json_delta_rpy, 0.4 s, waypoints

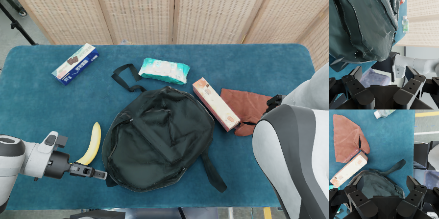R 326 -250 313, 0 0 -100, -100 -1 0, 85. L 205 196 141, -11 -88 -47, -6 -46 88, 85. Camera 165 -9 841, 37 4 -93, 9 -100 0

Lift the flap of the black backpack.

{"left": {"position": {"x": 6.4, "y": -44.5, "z": -22.9}, "rotation": {"roll": -2.7, "pitch": 0.4, "yaw": -3.1}}}
